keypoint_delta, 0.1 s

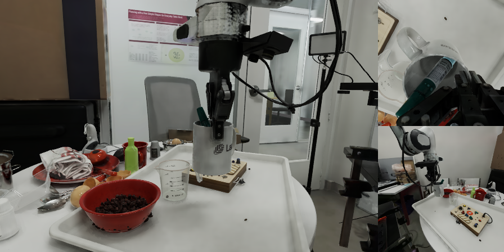R 53 90 411, 1 100 1, 10 1 -100, 5. Camera 293, 0 18 98, 100 -2 0

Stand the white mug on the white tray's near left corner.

R527497461498500494498500503
